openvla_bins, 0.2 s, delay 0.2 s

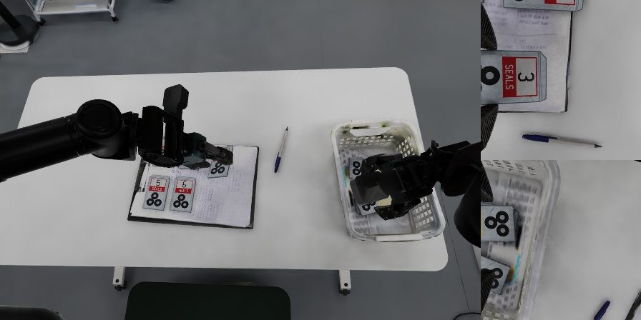R 291 72 760, -11 26 96, -27 -94 22, 71. L -53 13 859, 46 26 85, 89 -13 -44, 57. Camera 858, -7 -41 -91

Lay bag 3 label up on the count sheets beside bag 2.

140 129 136 117 140 127 196 127 124 134 137 116 134 114
